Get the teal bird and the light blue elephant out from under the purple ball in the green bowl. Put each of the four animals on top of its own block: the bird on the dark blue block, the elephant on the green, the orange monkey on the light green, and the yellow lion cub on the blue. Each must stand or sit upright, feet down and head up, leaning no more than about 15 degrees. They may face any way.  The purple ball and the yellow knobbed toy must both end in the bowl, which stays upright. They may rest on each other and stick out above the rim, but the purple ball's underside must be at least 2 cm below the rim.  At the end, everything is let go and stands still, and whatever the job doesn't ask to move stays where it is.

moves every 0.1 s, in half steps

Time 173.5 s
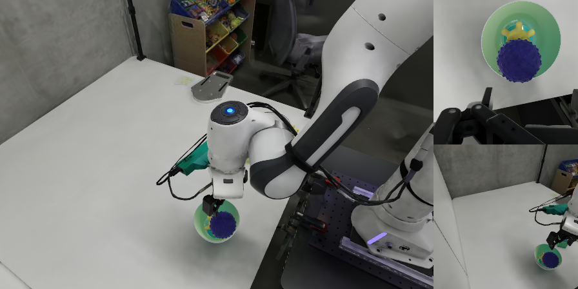C549 R506671339501600499570500571088e592527339

hold
hold
hold
hold
hold
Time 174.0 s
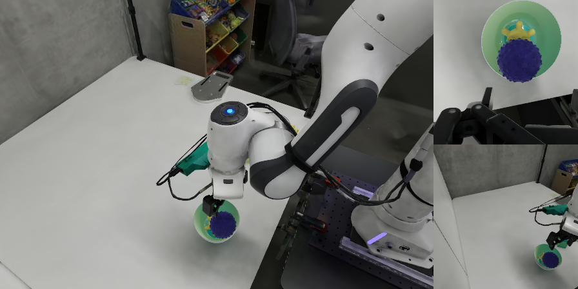C549 R506671339501600499570500571088e592528339

hold
hold
hold
hold
hold
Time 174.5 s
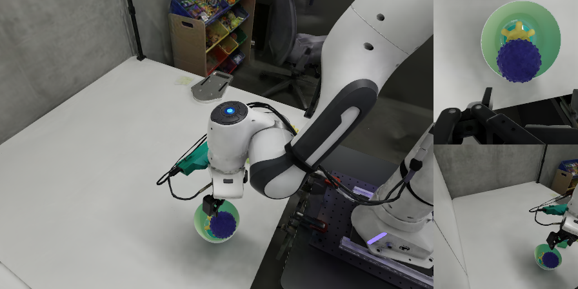C549 R506671340501600499570500571088e592528339

hold
hold
hold
hold
hold
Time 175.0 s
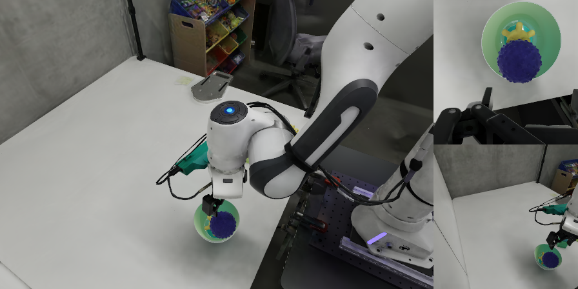C549 R506671340501600499570500571088e592528339

done
